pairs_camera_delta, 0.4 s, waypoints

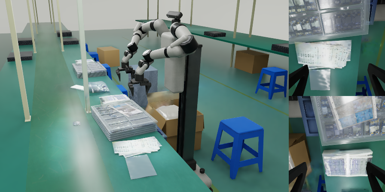R -140 -129 2021, 2 93 36, -95 13 -29, 89. L -29 -14 1694, 1 94 35, 95 -12 30, 89. Base. Camera 853, 0 -94 -34

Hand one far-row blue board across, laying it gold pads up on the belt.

base forward=+19 left=+1 turn_left=+0.0
